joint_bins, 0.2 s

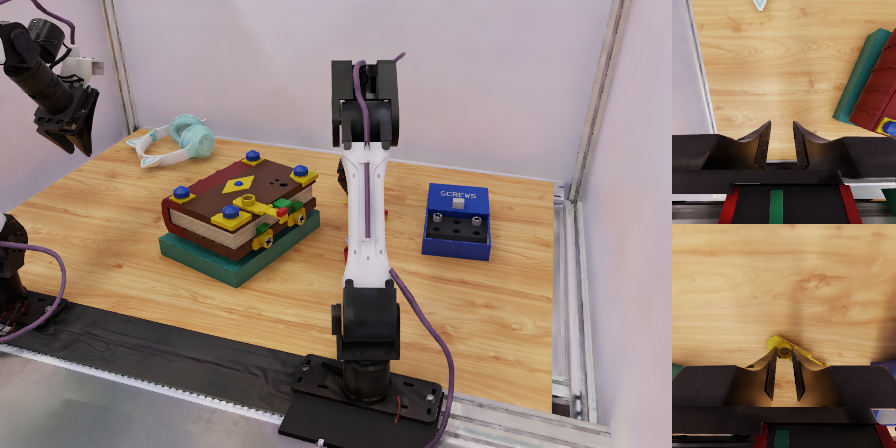R joints 18 132 105 -34 5 16, 508 -149 31, 49 5 -87, 2 -100 -5, 23. L joints 6 63 59 -50 4 5, 263 324 181, 57 -1 -82, -1 -100 0, 35. Camera -556 -440 623, 81 26 -52, 30 -95 0

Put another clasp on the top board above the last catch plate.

128 129 133 122 129 128 0 128 128 128 128 128 128 101
